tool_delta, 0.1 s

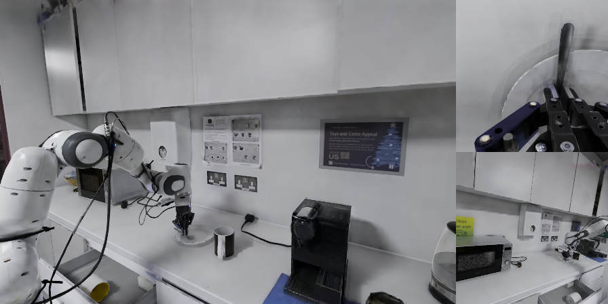R -219 528 1027, 0 100 0, 56 0 83, 9. Camera 551, 0 13 99, 100 2 0

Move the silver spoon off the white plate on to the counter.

R500498459501500500491
